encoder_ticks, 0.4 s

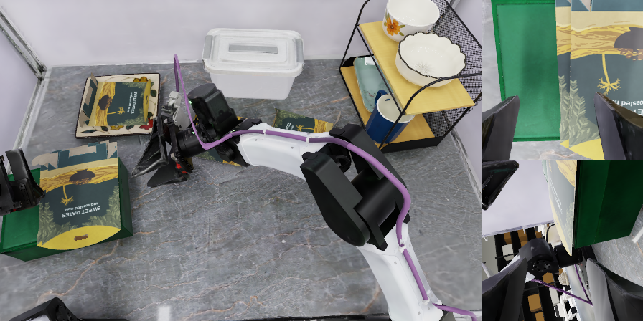R joints 43 136 96 9 -57 65, 290 188 129, -23 94 -26, 5 -26 -96, 56. L joints 27 57 46 -40 8 11, 233 409 156, 61 16 -78, 25 -97 -1, 66. Camera -2 -8 707, 49 1 -87, 0 -100 -1
2538,3594,3146,2151,1400,2784,56,2359,2695,2572,1591,2137,2169,66

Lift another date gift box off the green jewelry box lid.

2538,3594,3146,2152,1402,2785,56,2359,2695,2572,1589,2148,2169,66
